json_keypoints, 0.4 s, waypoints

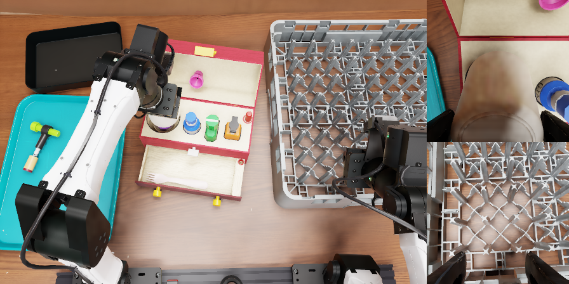R 236 -266 215, 55 -3 -83, -6 -100 0, 41. L 379 147 180, 24 -6 -97, -18 -98 2, 62. Camera 32 36 907, 33 -1 -94, -2 -100 1
{"right": {"points": [169.5, -262.0, 315.3, 237.6, -235.2, 215.4, 233.9, -296.2, 215.2]}, "left": {"points": [350.1, 154.5, 296.7, 371.1, 106.4, 181.1, 386.2, 187.4, 179.6]}}

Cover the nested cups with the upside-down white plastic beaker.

{"right": {"points": [169.5, -261.8, 315.3, 237.6, -234.8, 215.4, 233.9, -296.6, 215.2]}, "left": {"points": [345.0, 157.4, 284.0, 364.4, 112.0, 167.8, 378.7, 189.2, 166.5]}}
